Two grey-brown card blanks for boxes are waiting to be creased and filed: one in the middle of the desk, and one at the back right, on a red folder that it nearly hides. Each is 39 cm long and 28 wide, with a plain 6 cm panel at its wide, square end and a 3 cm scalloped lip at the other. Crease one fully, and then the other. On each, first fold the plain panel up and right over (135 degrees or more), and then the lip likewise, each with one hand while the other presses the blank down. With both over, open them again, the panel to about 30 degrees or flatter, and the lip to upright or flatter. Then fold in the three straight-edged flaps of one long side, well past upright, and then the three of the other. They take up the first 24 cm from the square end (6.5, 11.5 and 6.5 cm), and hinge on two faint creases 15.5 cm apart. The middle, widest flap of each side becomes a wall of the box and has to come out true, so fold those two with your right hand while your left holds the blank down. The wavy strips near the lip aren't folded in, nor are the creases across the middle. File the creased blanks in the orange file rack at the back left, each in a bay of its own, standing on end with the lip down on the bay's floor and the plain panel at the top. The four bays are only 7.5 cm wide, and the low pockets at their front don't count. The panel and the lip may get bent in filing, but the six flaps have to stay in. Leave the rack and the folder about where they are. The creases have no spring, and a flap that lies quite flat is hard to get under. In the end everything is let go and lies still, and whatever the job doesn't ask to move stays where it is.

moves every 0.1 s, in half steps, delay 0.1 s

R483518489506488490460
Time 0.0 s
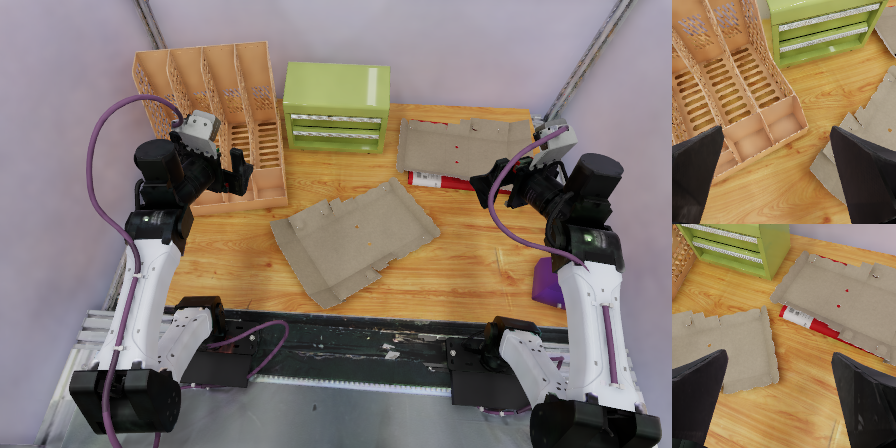C560 R577650365465527589593509534091 L449655378534526591594501465090

R469536479511476477460
R456554470517466469460
R446548465524458463479
R442536467530454460484
R443534471532454460494
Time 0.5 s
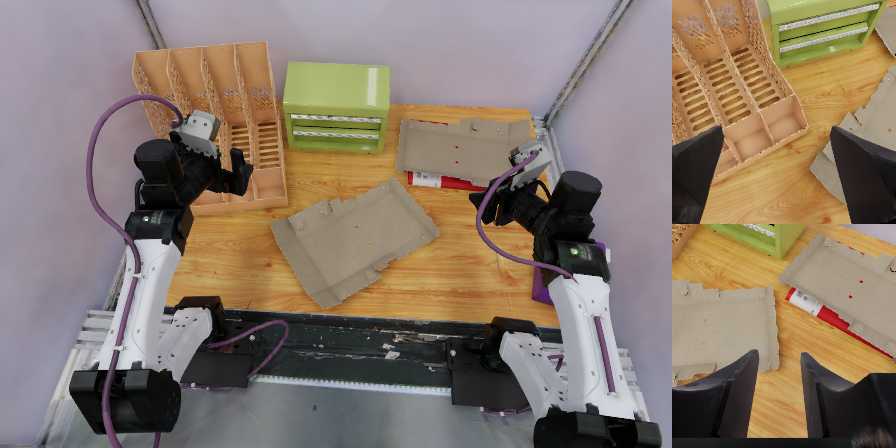C560 R572661360457531585589498546035 L449655378534526591594501465090

R445538473530454460500
R446540471530454460500
R446542471530454460500
R446542471530454460500
R446542471530454460500
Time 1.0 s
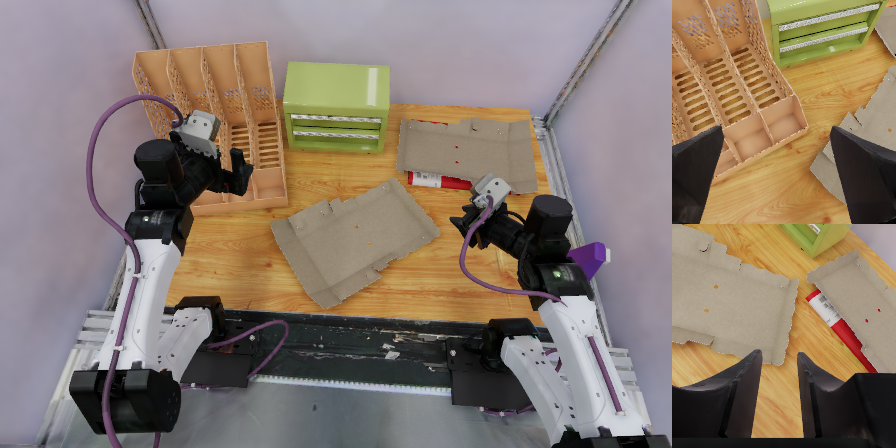C560 R562672353442532574569472566032 L449655378534526591594501465090

R450544470530456460500
R453546472532458460500
R457546474532460460500
R457546476532462462500
R459546478532462462500
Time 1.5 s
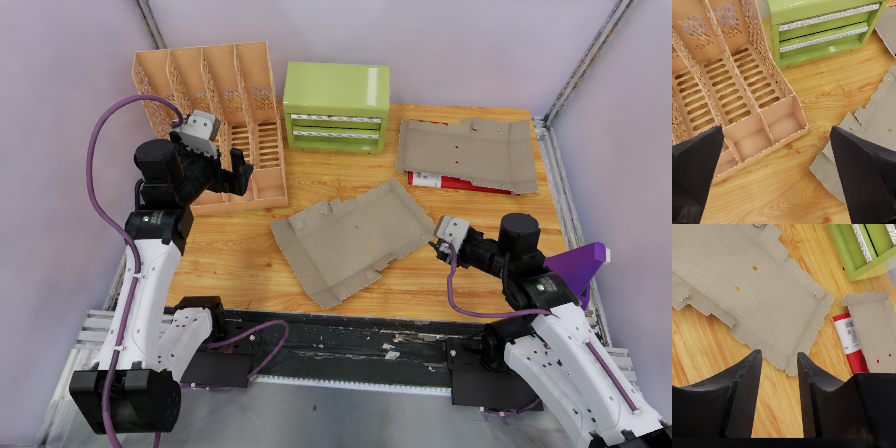C560 R551683345429539559538451578032 L449655378534526591594501465090

R459546478532462462500
R461546480532464462500
R459546480530464464500
R461550482528466465500
R474532493523476475500
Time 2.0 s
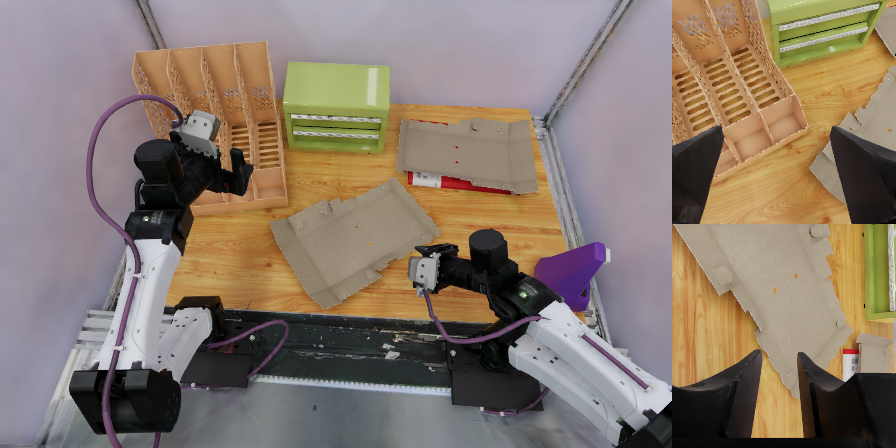C560 R543694338425549544503436577032 L449655378534526591594501465090

R478524497523480479500
R478516499523482483500
R476520495521480483500
R476520493517482485500
R482516499515486487500
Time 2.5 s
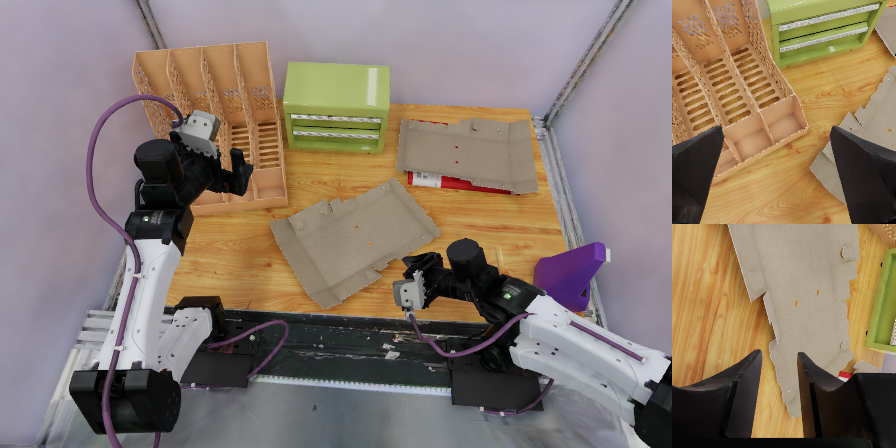C560 R538702335427557537481431569032 L449655378534526591594501465090

R484508501515488489500
R484504501516486491500
R486506499514486491500
R486506499512488491500
R486508497512486491500
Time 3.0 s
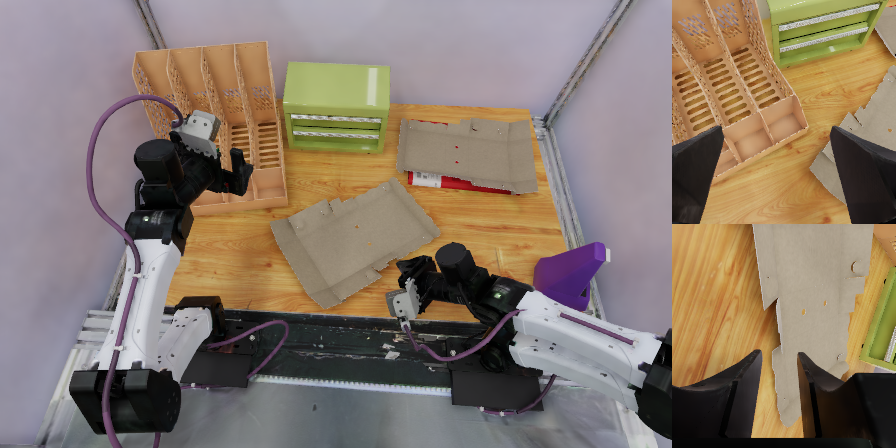C560 R536705334428561534470429564032 L449655378534526591594501465090

R486506497510490494500
R490500500508492498500
R492496502508496502500
R494494504506498502500
R494494502
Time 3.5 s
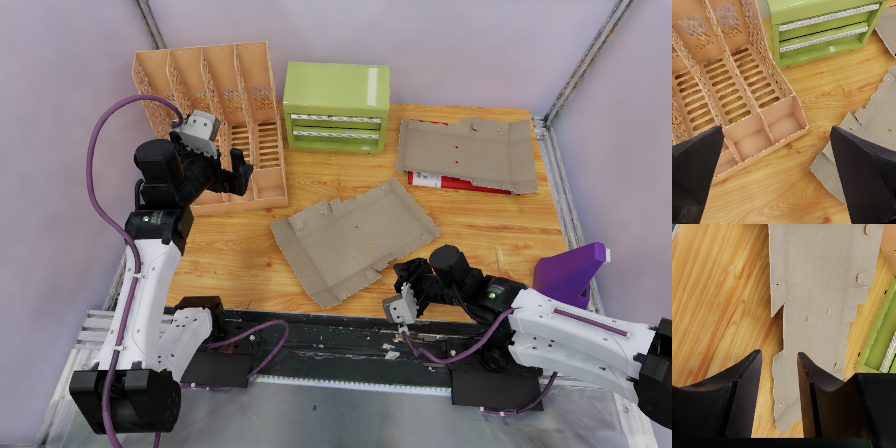C560 R535706333429563532464429560032 L449655378534526591594501465090

R496496502
R494494502
R496496502
R496498500
hold
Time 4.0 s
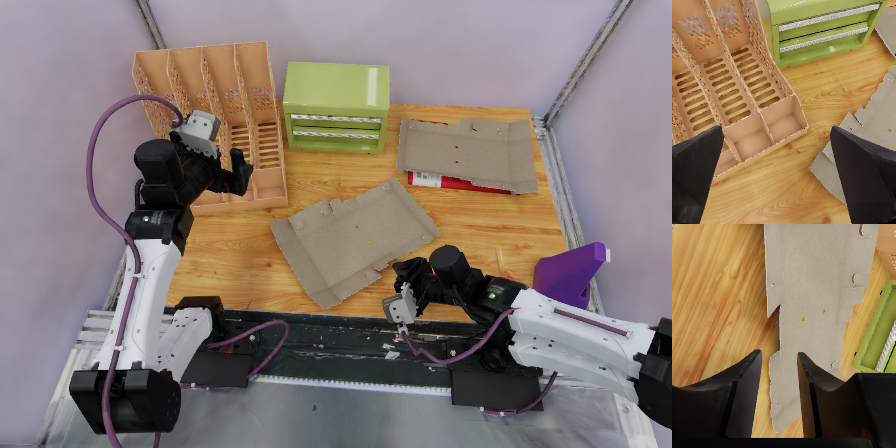C560 R534706333429562533464428559032 L449655378534526591594501465090

hold
hold
hold
R493518512
R485532523
R479540529
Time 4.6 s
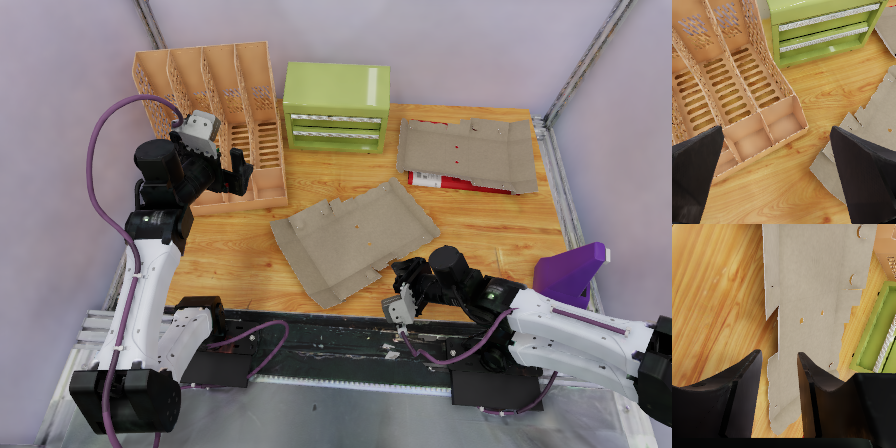C560 R533707333429562533463427558032 L449655378534526591594501465090

R481524525
R477502529504500510500
R473486529507500514500
R475496527505498512500
R479500521502498508500
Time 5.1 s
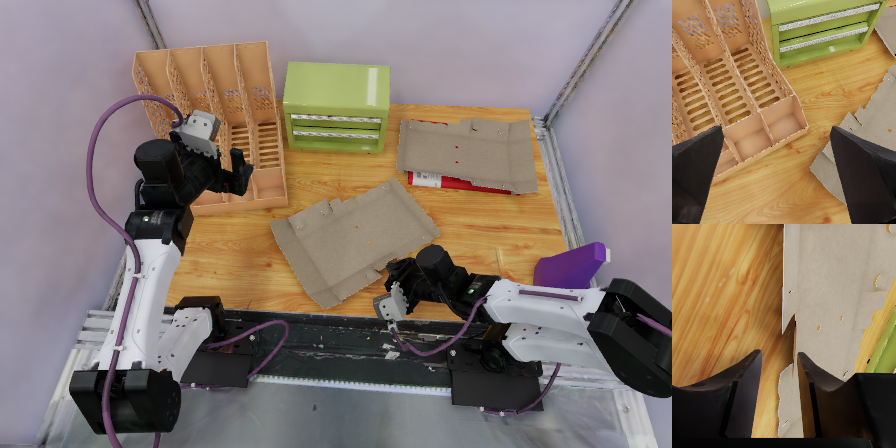C560 R532715337432566532461430560032 L449655378534526591594501465090

R481494517502498510500
R483492517502498508500
R483494517500498508500
R485500517500498506500
R485498515500498506500
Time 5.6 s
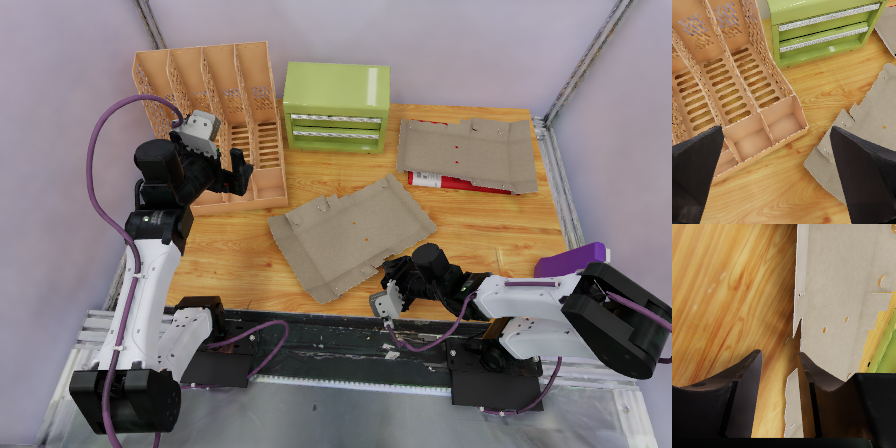C560 R530718339432565533462430560032 L449655378534526591594501465090

R485490513500498508500
R489486511500498508500
R490486508500498506494
R490488506500498506494
R490488506498498506488
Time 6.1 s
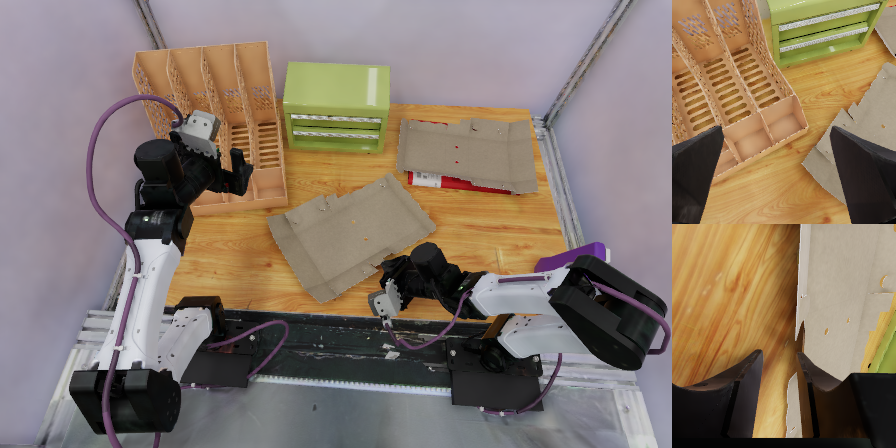C560 R529718340431565533462429559028 L449655378534526591594501465090

R490488506498498506488
R492490506500498504488
R492490504500498502490
R492492504502498502492
R496496502500500500494
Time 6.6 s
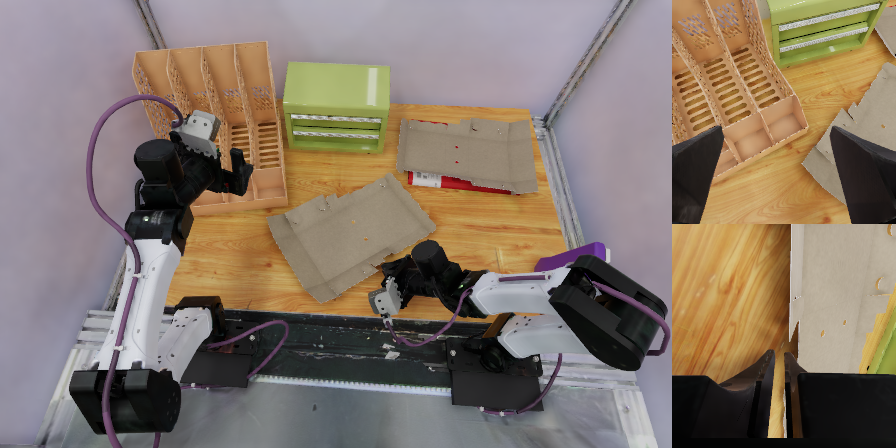C560 R529717341429563532463428559007 L449655378534526591594501465090

hold
hold
hold
R502504498
R502504498
R502502500
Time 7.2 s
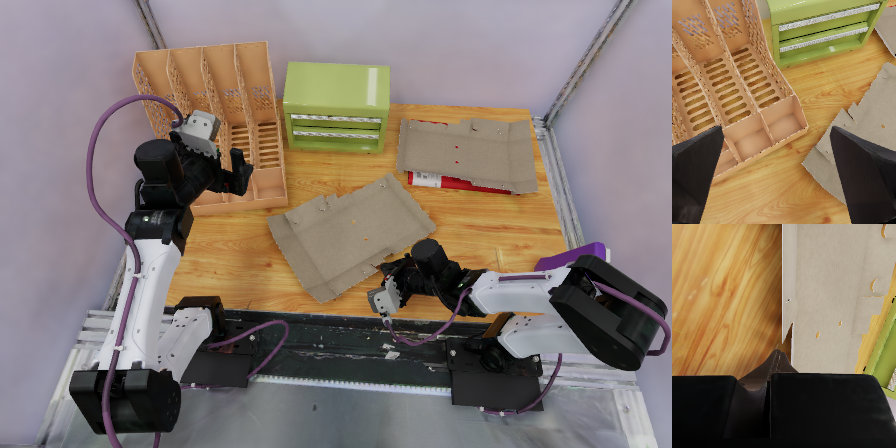C560 R528716341429563532463428559000 L449655378534526591594501465090

R502502500
hold
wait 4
R504496496
R508492492
R509486490
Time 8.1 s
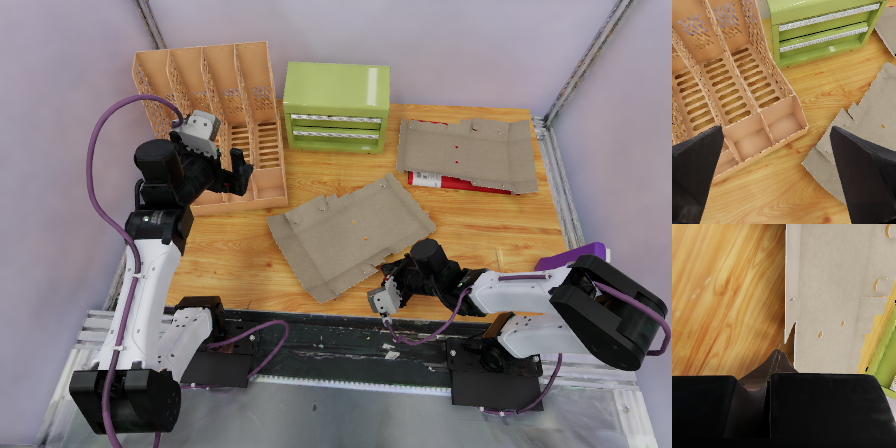C560 R528717341430564532463429560000 L449655378534526591594501465090

R511482487
R511486483
R513492479
R507498488498500498538
R504500496496500498538
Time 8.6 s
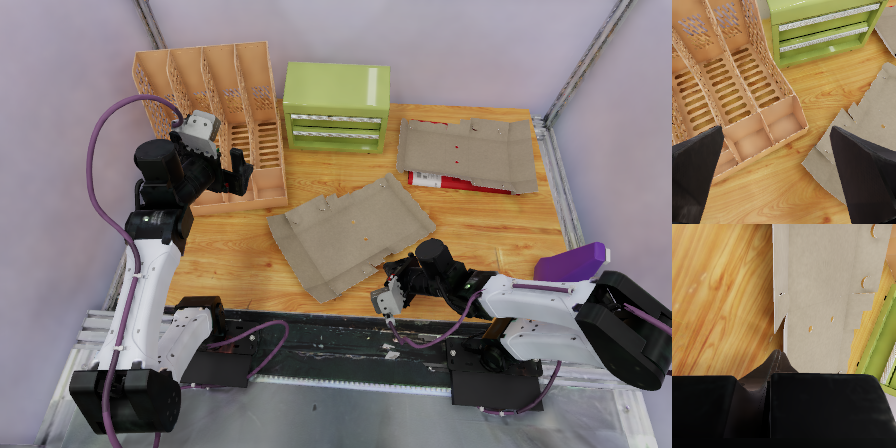C560 R529712340429562533464427558005 L449655378534526591594501465090

R500504500496500498528
R496500504
R490494508
R490492508
R490498508
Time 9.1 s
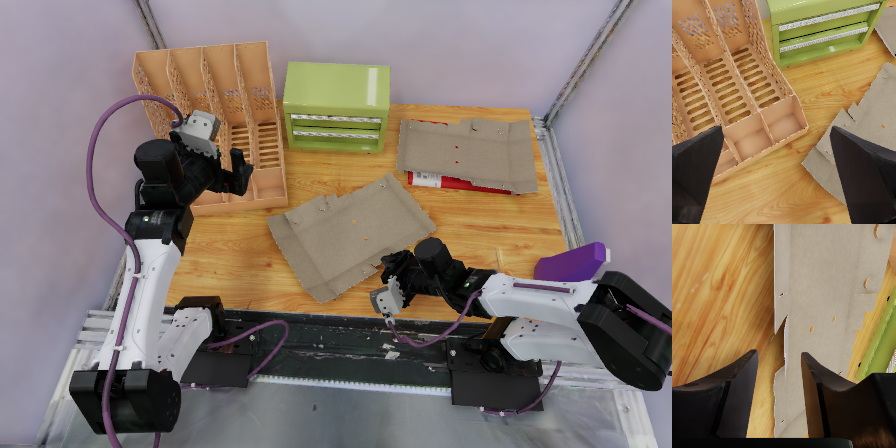C560 R529712340429563532463428559038 L449655378534526591594501465090

R494502508
R496504506
R494496506
R490488506504498506500
R490488506504498506500
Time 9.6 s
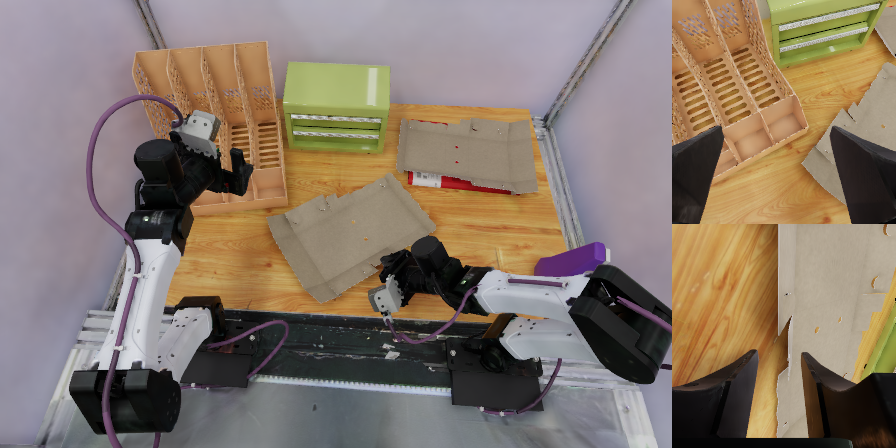C560 R529714340431565531461430560038 L449655378534526591594501465090

R490488506504498506500
R490488504502498506500
R492490504502498506500
R494492502
R496494502
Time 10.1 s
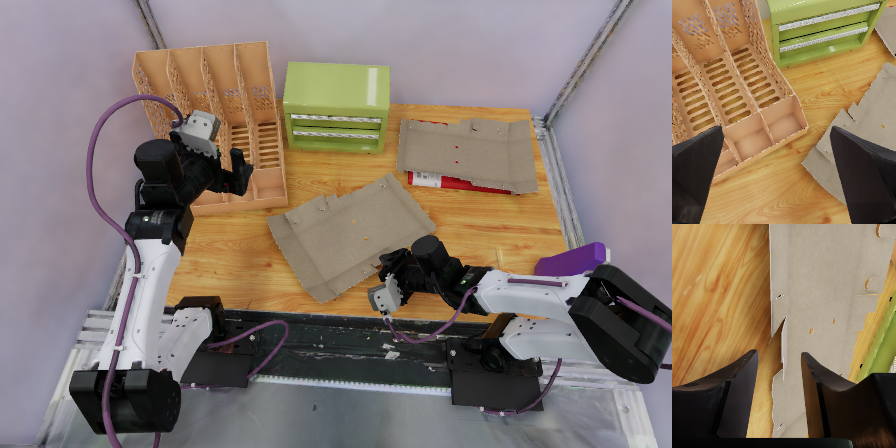C560 R528713341430564532463429559038 L449655378534526591594501465090

hold
hold
hold
hold
R500504502
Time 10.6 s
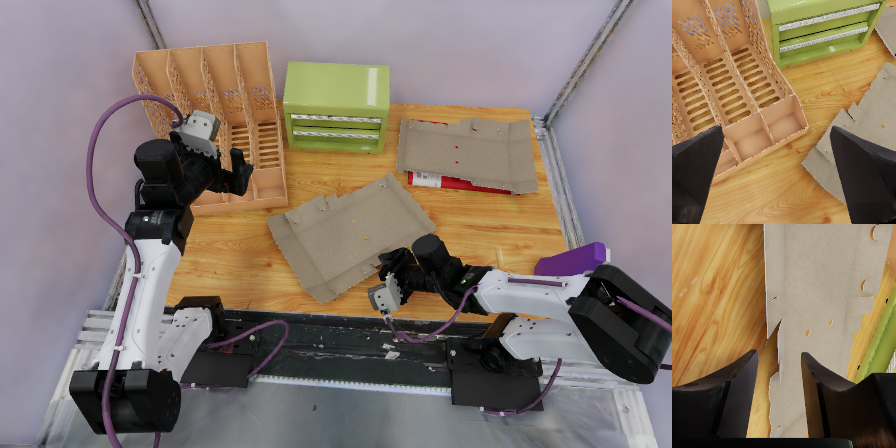C560 R528712341429563531463428559038 L449655378534526591594501465090

R496508506
R494510508
R494512510
R493508512
R491506512
R491506512
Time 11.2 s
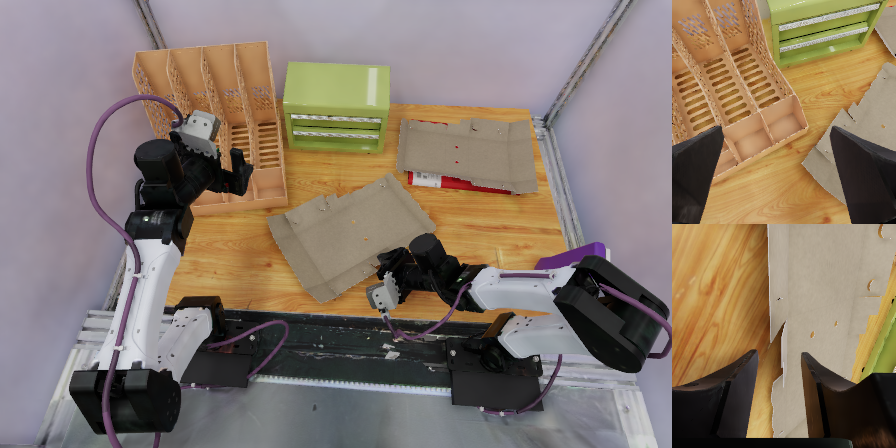C560 R527715342429564531463429560038 L449655378534526591594501465090

R491506512
R491506512
R491506512
R492502508
R496500504
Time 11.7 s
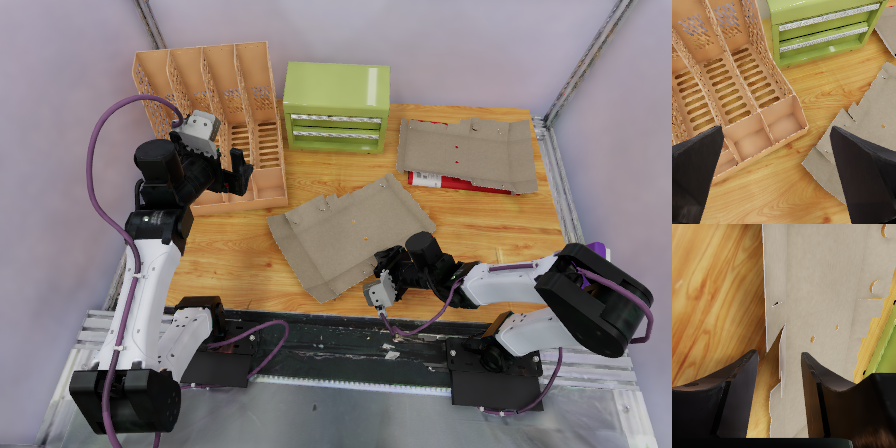C560 R526717344429563531463429560038 L449655378534526591594501465090

hold
hold
R500500498500500500494
R502502498500500498494
R502502498500500498488
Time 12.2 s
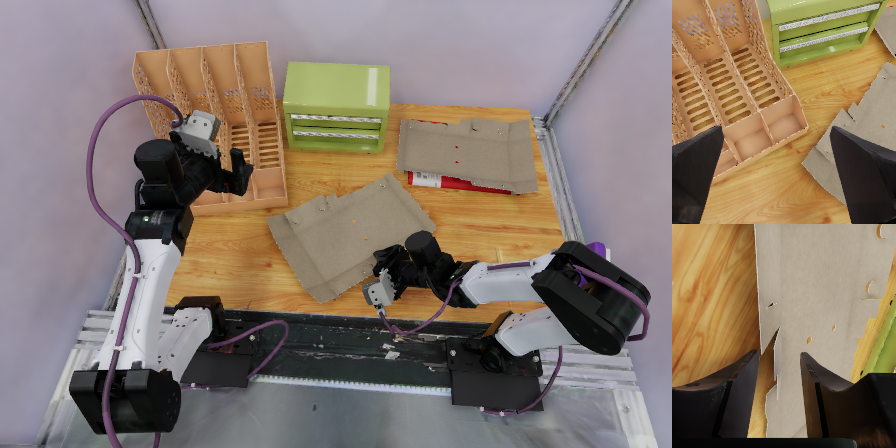C560 R525716345429562532463428559035 L449655378534526591594501465090

R502502498500500498488
R502502498500500498488
R502502498500500498488
R502502498500500498489
R502502498500500498491
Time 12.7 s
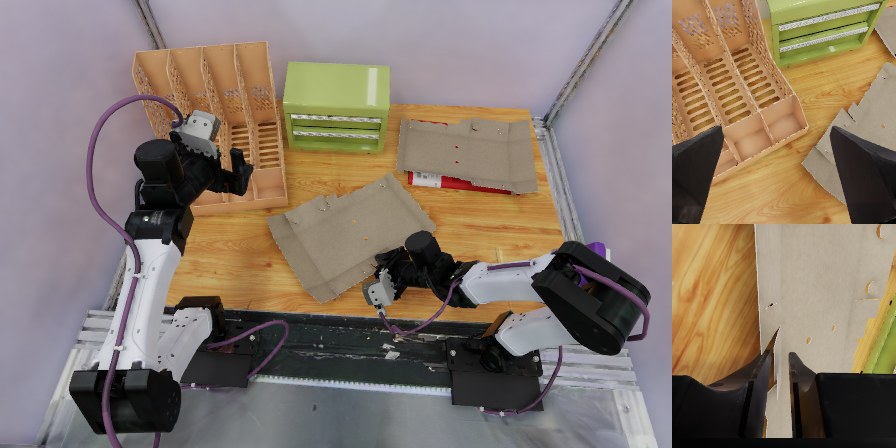C560 R525716345429562532463428559015 L449655378534526591594501465090

R502502498500500498493
R502502500500502500495
hold
R504504500
R504504500
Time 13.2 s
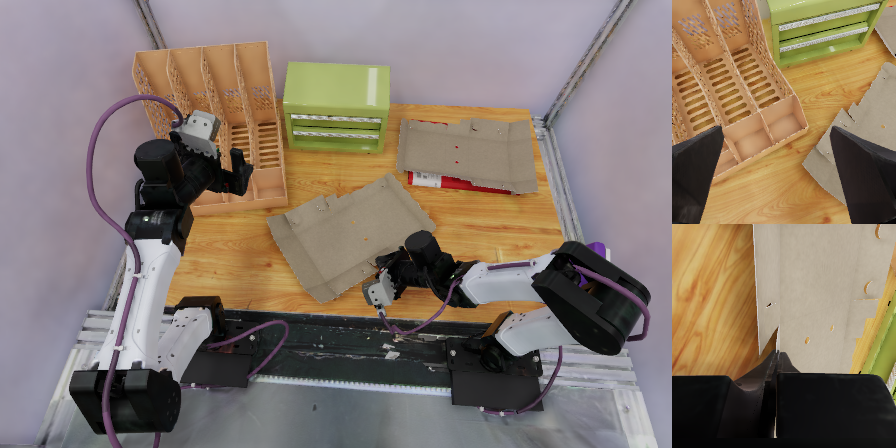C560 R525716345429562532463428558002 L449655378534526591594501465090

R504504500
R504504500
R504504500
R504504500
R504504498
R504504498
R502504498
R502504498
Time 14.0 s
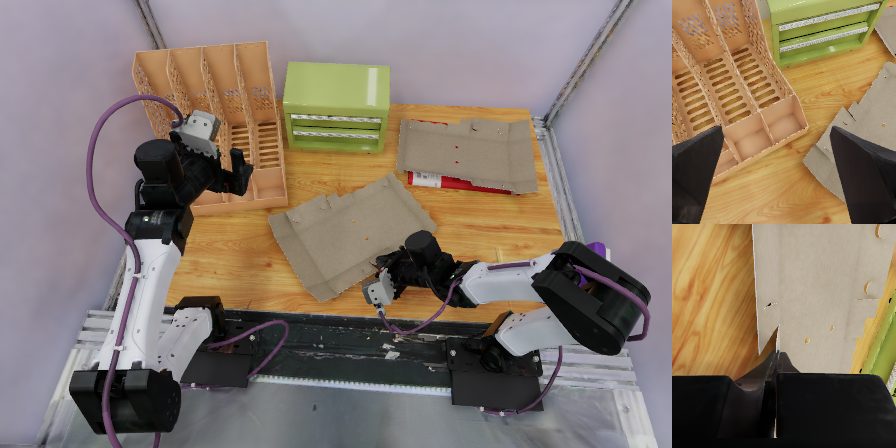C560 R525716346429562533464428559002 L449655378534526591594501465090

R502504496
R502504498
R502504498
R502504498
R500504496
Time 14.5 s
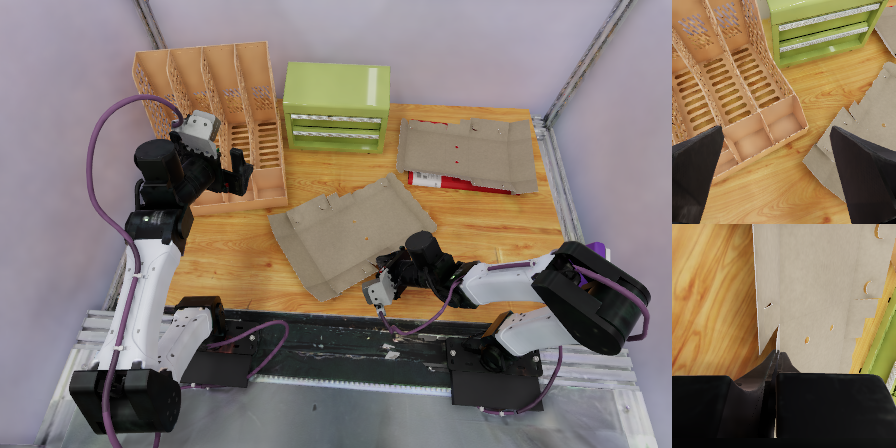C560 R525716346429562533464427559002 L449655378534526591594501465090

R500504496
R498494492
R495486488498502498500
R489482477498506498500
R484480469498512498500
R482482469500516500500
R489486473500522500500
R497490478500528502500
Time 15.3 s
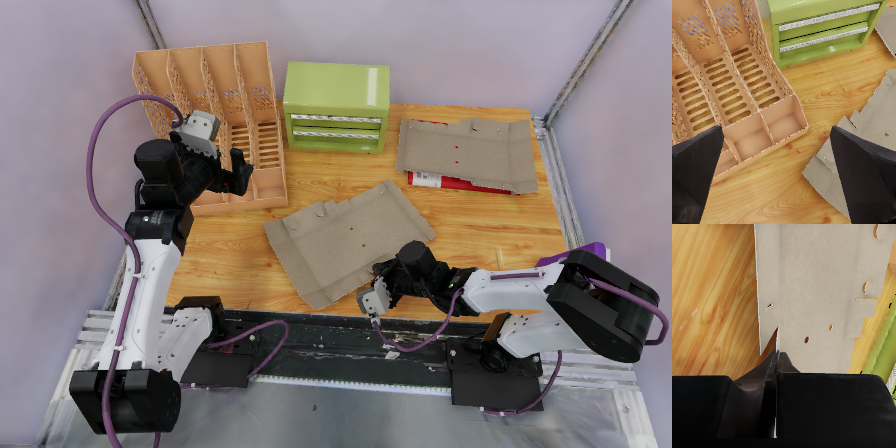C560 R523715339430564534464429560002 L449655378534526591594501465090

R501490480502530502500
R509492486502532502500
R513492489502534502500
R522492495502536502500
R526492497502538502500
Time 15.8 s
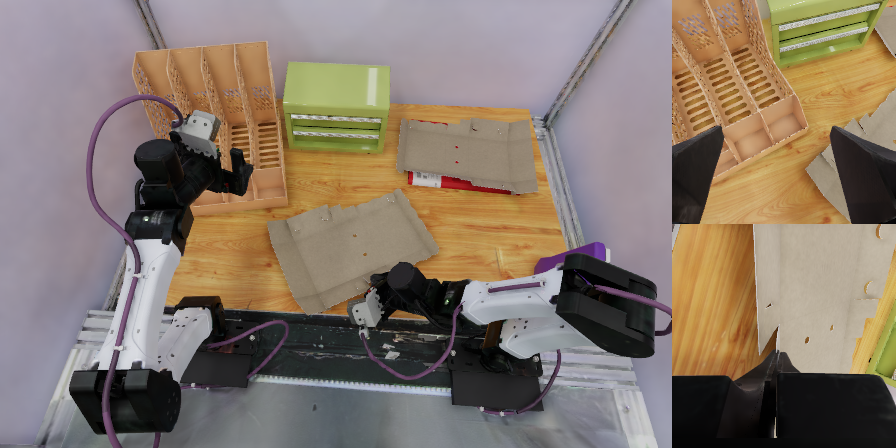C560 R522715333436564541471429564002 L449655378534526591594501465090

R536492500502540502500
R542494502504542502500
R550496508504544502500
R557496511504544502500
R559496517504542502500
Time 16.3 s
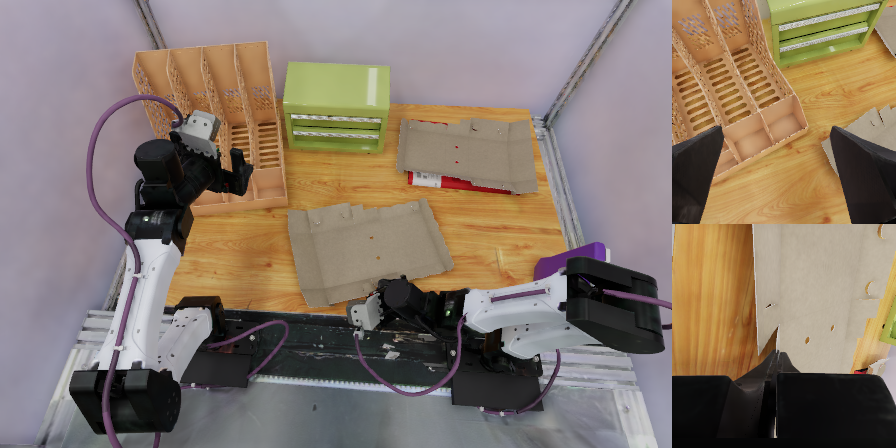C560 R527716332445564553483429568002 L449655378534526591594501465090

R559496519504540502500
R543494516504528502500
R529494511504520500500
R516494507504512500500
R512494505504508500500
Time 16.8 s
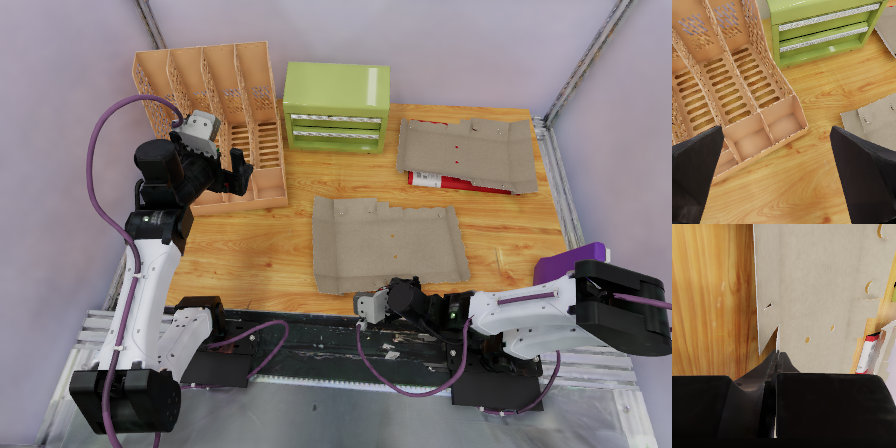C560 R534716333454563562495428570002 L449655378534526591594501465090

R508494506502506500526
R508494504502504500526
R506494504502504500521
R502494504
R500496502
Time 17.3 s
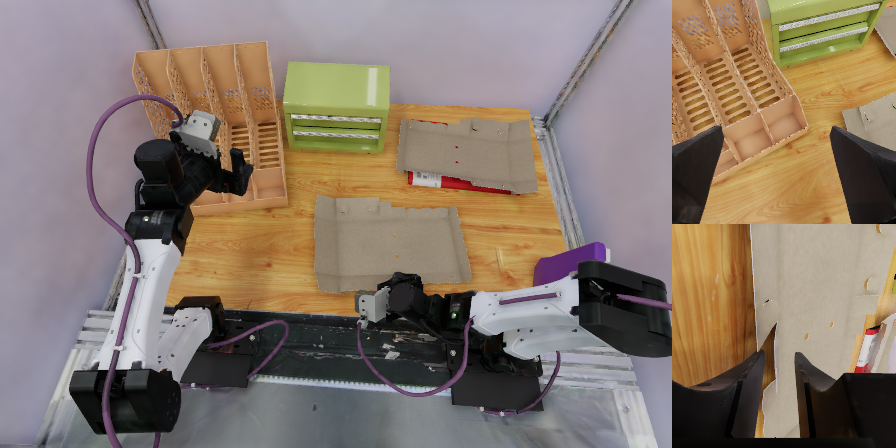C560 R535716334456563564497428569027 L449655378534526591594501465090

hold
hold
R496498500 L517524489496514506494
R496498500 L535546478493530512494
R496498500 L533546478491528510488
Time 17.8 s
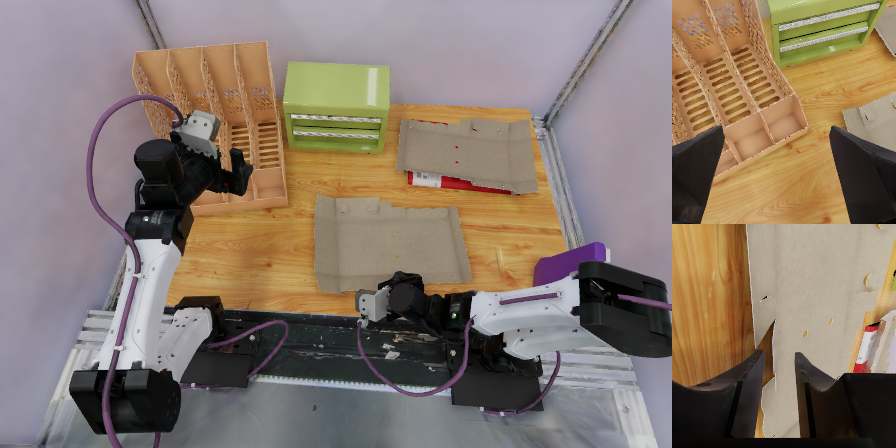C560 R536716334457563564497428569027 L449656378534526590593501464087

R499484486 L545558472489538515488
R505470470 L554562467489546517488
R503470472 L549554472491540514488
R507462470 L552564467489544515488
R513462471500506498500 L554566463489546517488
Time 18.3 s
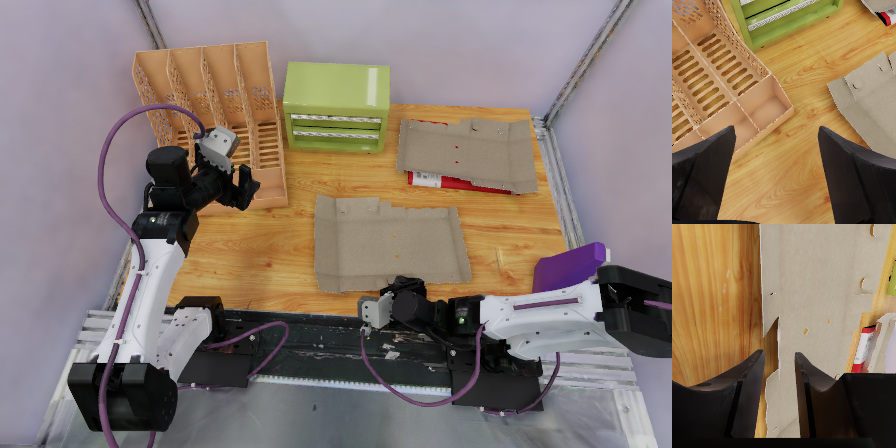C560 R536713330454562563497427569027 L455665374548535581585505448067

R511470475 L546554468491540512488
R518464507486504501494 L550558464491544514488
R532462538470504503494 L552562461489546515488
R526468537472500503488 L546552466491540512488
R518476537464488508488 L548558462489544513488
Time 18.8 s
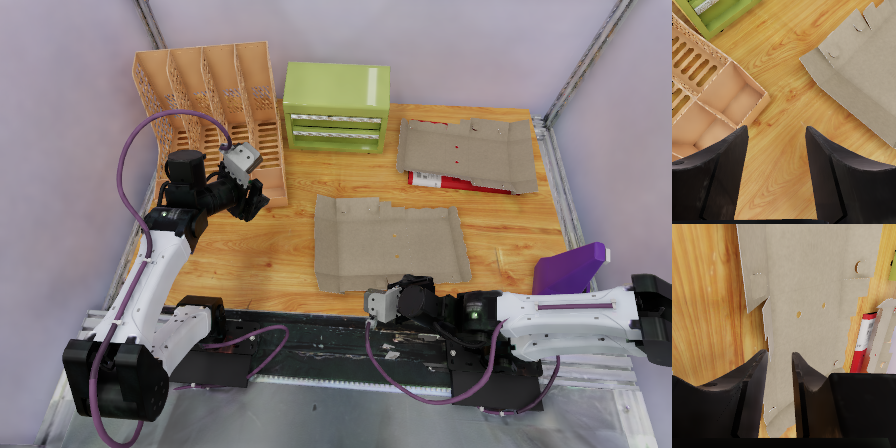C560 R540706331457564563505432573021 L463676370560545566571508430046

R512500531456474504489 L550562460489546515488
R509508528460476502492 L544550464492540510488
R504500532458474508494 L548560458491544512488
R489496527455464516495 L548562458491546512488
R489494525463470516500 L542548464490540508488
